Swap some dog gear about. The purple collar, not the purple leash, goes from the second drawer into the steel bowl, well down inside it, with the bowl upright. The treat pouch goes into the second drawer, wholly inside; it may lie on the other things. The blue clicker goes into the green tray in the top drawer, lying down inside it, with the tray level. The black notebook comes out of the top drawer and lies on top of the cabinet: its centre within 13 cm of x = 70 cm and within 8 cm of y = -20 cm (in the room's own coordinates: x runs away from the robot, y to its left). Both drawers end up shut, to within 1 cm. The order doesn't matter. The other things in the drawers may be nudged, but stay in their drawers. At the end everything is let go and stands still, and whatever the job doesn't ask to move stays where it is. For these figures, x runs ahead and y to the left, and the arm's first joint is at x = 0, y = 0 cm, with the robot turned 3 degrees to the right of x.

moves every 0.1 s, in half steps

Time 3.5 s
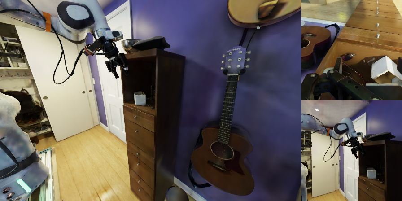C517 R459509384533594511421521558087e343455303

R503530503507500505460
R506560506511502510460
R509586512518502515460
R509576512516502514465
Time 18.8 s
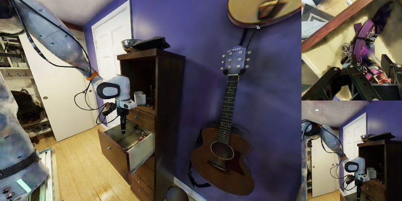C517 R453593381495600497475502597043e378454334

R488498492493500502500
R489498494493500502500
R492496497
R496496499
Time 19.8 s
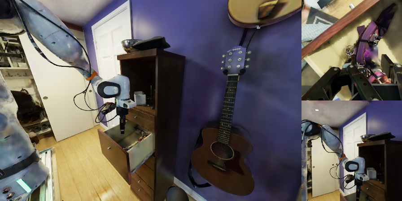C517 R452593380495600492478507597043e379454335

R523566519485532484500
R531584526481536481500
R539598527480538480500
R544606526480540480500
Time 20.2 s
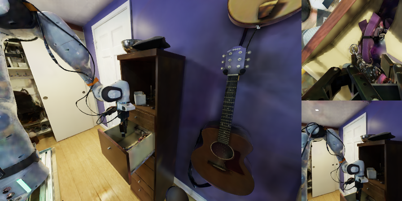C517 R454602383501598482498518598043e383458343

R543612517482532485500
R542616507484524490500
R539600499487516493500
R537596492491508497500
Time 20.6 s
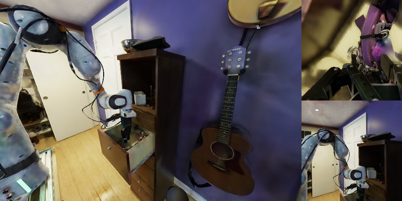C517 R457616384502596474511526596043e391465356

R532586488494504498500
R527578489496502499500
R522562491
R518554492
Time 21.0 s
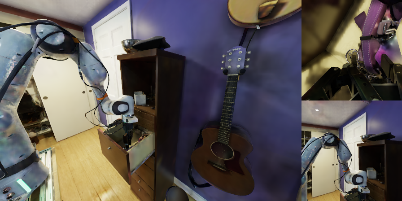C517 R459626382502595470512529595043e396472362

R516548491
R514542490
R512536491
R512534491
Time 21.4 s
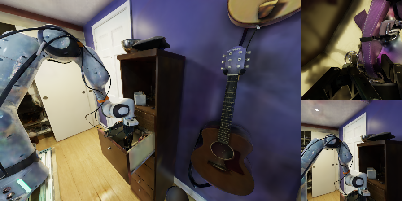C517 R459630381502595470512530595043e398474364

R511532493
R511532493
R509534493
R509532493
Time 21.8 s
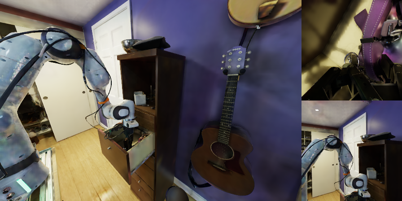C517 R460633380502595470512530595043e399476365

R508528494
R510522497
R509518499
R509514499
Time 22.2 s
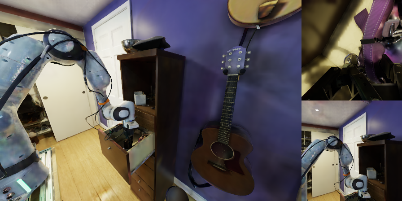C517 R460634380502595470511530595043e400477366

R507514498
R507514498
R505514498
R503510499
